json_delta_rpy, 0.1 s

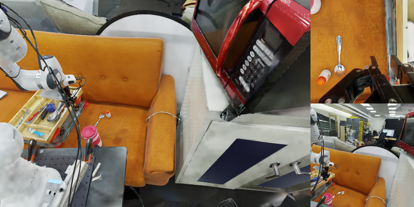R 509 107 254, -13 2 -99, 25 97 -2, 27. Camera -125 -418 1092, 61 -2 -80, -3 -100 0

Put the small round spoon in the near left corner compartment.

{"arm": {"position": {"x": 0.9, "y": -14.9, "z": -20.4}, "rotation": {"roll": 0.0, "pitch": -0.4, "yaw": -0.6}}}
